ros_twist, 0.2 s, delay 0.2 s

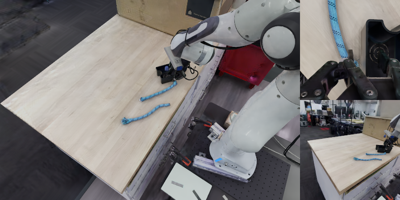R 427 -180 57, 30 19 -93, 79 -60 13, 45. Camera 132 472 841, 32 -47 -82, -83 -56 0

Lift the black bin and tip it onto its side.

twist: {linear: {x: 0.001, y: -0.001, z: -0.006}, angular: {x: 0.01, y: -0.01, z: 0.01}}
gripper: {position: 0.005}
